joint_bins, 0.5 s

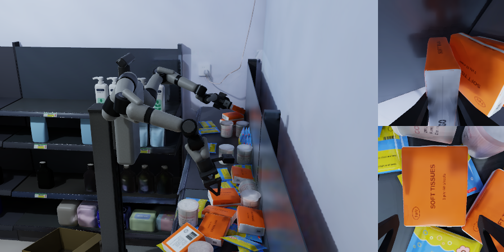R joints -59 74 -53 -74 53 47 -38, 454 -509 84, 36 9 -93, 23 -97 0, 89. L joints 43 118 61 -125 44 61 0, 515 430 127, 70 49 -52, -43 -29 -86, 28. Camera 473 -1756 788, -9 94 -34, 100 9 0

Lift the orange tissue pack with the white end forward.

135 132 124 117 140 113 152 255 129 128 128 127 128 128 129 0
